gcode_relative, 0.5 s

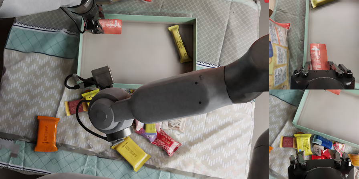R 324 67 99, 24 11 -96, 45 -89 1, 66. L 555 128 75, 9 -20 -98, -99 -13 -6, 42. Camera 120 -30 1170, 22 3 -97, 14 -99 0

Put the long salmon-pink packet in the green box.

T1 G91 G1 X-8.0 Y25.6 Z-9.5 A0.5 B0.0 C0.7 S65.8
T2 G91 G1 X1.9 Y2.6 Z-25.9 A0.3 B0.0 C-1.4 S39.5
